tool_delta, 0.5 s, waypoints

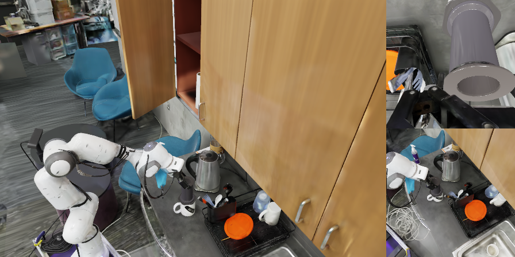R -31 1116 1080, 51 85 12, -29 4 96, 83. Camera 1341, 0 57 82, 100 0 0

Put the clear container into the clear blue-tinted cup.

R502496504501499500460
